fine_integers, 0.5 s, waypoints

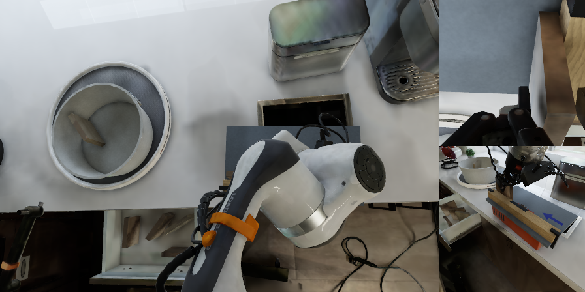R 508 -148 165, -1 50 -87, -100 -5 -2, 40. Camera 456 -173 881, 17 17 -97, 9 -98 -16
50778,-14788,16461,-19759,18756,5060,4031

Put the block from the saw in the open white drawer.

51208,-15652,16121,-16952,16161,8765,3972
